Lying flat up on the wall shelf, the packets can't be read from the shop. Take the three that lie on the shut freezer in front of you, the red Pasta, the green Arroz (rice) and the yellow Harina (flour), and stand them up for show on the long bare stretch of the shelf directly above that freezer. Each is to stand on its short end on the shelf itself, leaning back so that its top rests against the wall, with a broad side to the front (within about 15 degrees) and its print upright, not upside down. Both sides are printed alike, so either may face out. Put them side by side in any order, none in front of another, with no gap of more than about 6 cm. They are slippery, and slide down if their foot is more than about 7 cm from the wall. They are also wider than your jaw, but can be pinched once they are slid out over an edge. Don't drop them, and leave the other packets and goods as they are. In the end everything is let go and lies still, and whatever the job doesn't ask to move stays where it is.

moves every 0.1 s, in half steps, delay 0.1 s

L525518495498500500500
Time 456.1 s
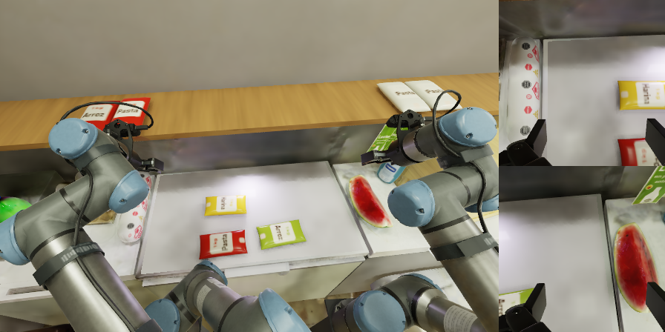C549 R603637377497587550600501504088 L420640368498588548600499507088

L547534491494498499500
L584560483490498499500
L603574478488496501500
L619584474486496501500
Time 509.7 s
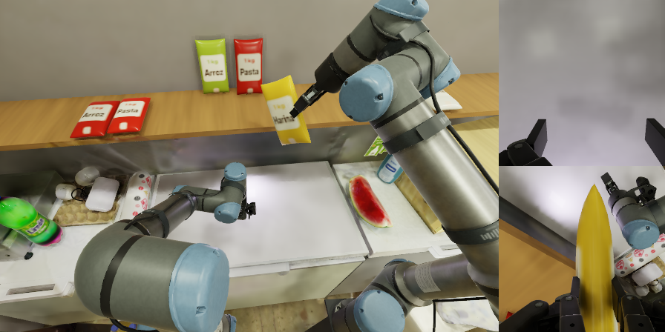C549 R534594390452585522441487420028 L490726375500600500400500507087

R514452642505476547490
R521474647508478543490
R527502650513480533490
R531514650515480530490
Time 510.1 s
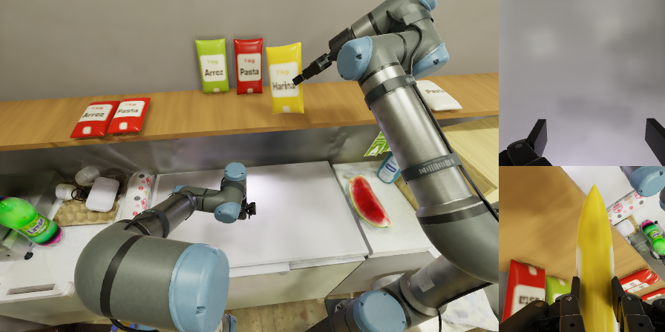C549 R537586416427567515459475412028 L490726375500600500400500507087

R533528648522480524490
R535532646528482523490
R528528621531486515490
R522520597529488511490
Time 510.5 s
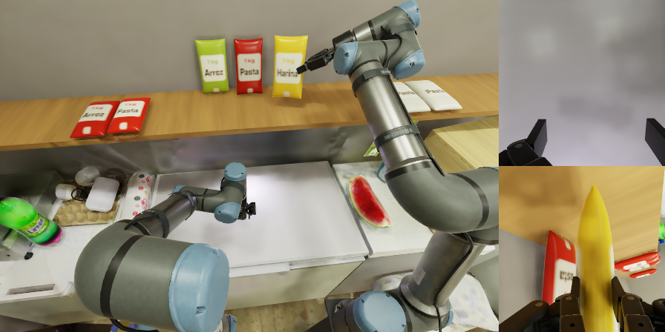C549 R543592443416553514473482405028 L490726375500600500400500507087

R511508549517492506490
R506502521508496503490
R498494498
R500494498
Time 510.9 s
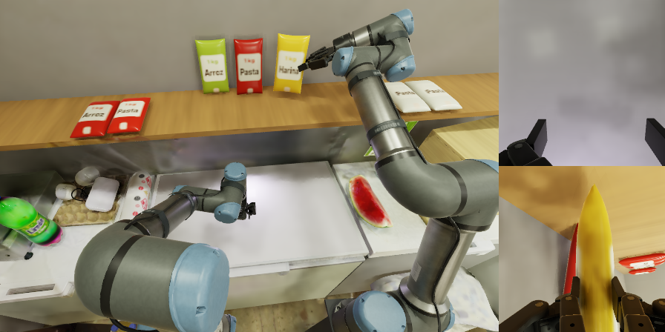C549 R545594452414548515478491403028 L490726375500600500400500507087

R498496500
R498494500
R498496500
hold
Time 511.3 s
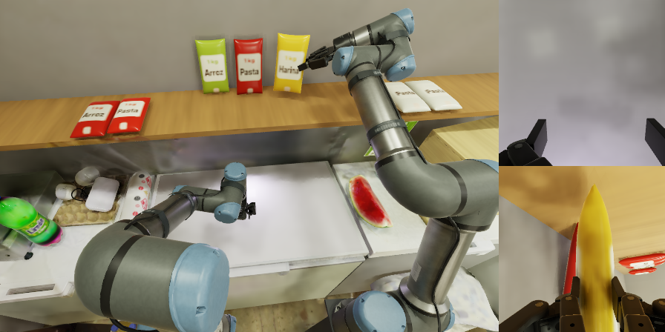C549 R545593452414548515478491403028 L490726375500600500400500507087

hold
hold
R497506512
R495512526496500500490
R491520545494500501490
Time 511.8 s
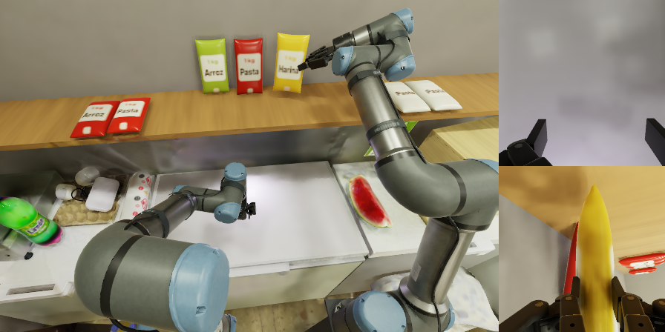C549 R545594453414548515478491403028 L490726375500600500400500507087

R488526555492500501490
R488530553494500501490
R492530543
R496524524
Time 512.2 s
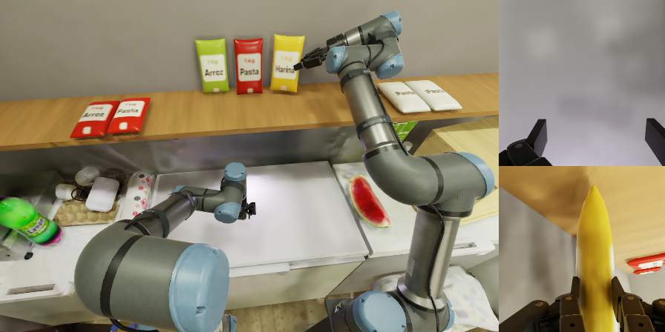C549 R543599462413548513478487403028 L490726375500600500400500507087

R499518512
R500508504498500502516
R502504502498500500516
R502502500498502500516
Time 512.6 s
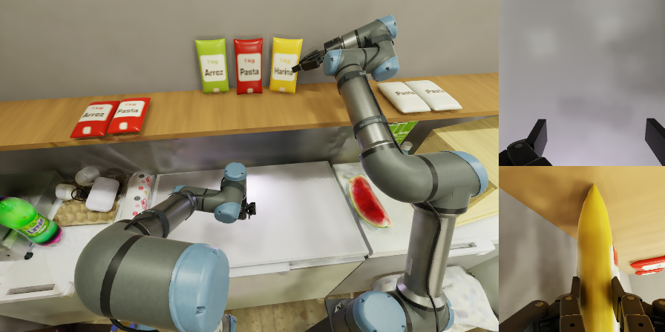C549 R542601465413548513478486403032 L490726375500600500400500507087

R504502500500502500509
hold
R502496498
R504498498
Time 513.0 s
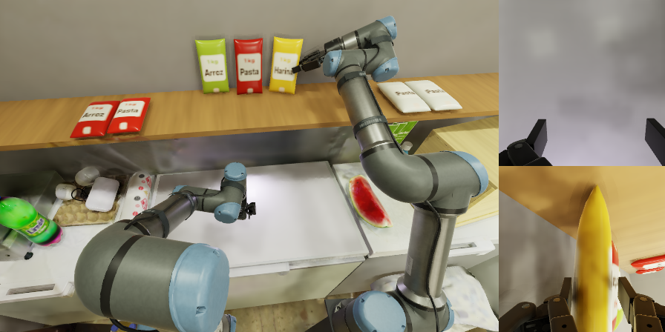C549 R543602465413548513478486404044 L490726375500600500400500507087

R504500498
R519500496
R531500495
R550502487502504498460
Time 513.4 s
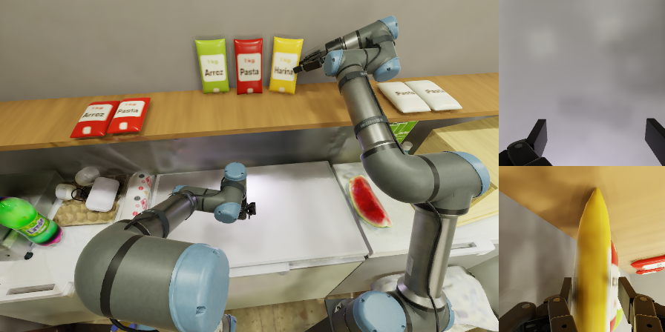C549 R544601464413548513477486404044 L490726375500600500400500507087

R555506477502510498460
R540512462506524497460
R521516456508534497474
R489520453513546495489
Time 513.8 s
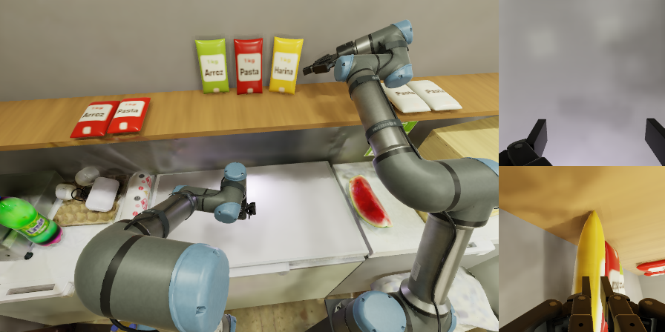C549 R553603460416549523468489406007 L490726375500600500400500507087

R472520459515552495500
R450516483515550495500
R441510508512546497500
R455506532506526499500
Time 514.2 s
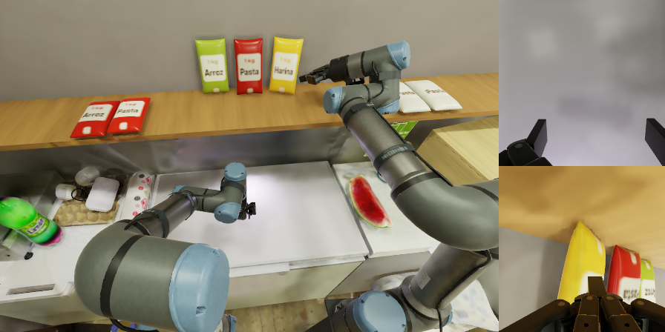C549 R547606454429548552441498420001 L490726375500600500400500507087

R476504538502510500500
R495502546
R493506546
R496508540
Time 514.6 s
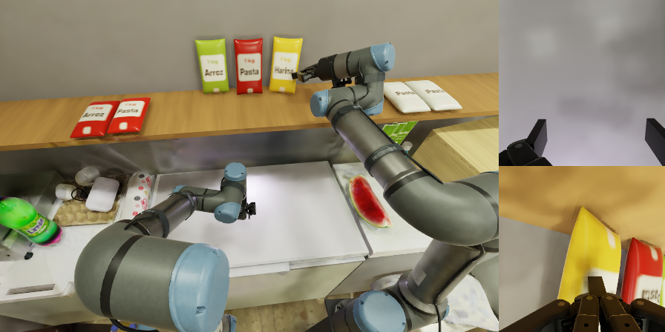C549 R542606461433547558435500424001 L490726375500600500400500507087

R497508532
R498508518
R499506510
R502506484
